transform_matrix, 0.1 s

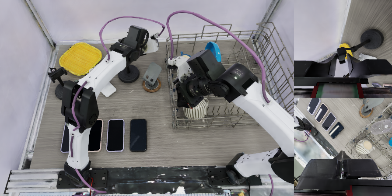R 201 -81 276, 29 53 -79, 72 -67 -19, 0. L 530 129 207, 79 7 -60, -58 -20 -79, 36. Camera -161 16 945, 50 2 -87, -1 -100 -3
right matrix: 0.634 0.716 0.292 0.201 0.512 -0.672 0.535 -0.081 0.579 -0.189 -0.793 0.276; gripper: 0.000
left matrix: 0.174 -0.583 0.793 0.530 -0.978 -0.196 0.071 0.129 0.114 -0.788 -0.605 0.207; gripper: 0.036

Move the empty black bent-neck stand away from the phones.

right matrix: 0.634 0.716 0.293 0.200 0.512 -0.672 0.535 -0.081 0.580 -0.189 -0.792 0.276
left matrix: 0.174 -0.585 0.792 0.529 -0.978 -0.197 0.070 0.129 0.115 -0.787 -0.606 0.209; gripper: 0.000
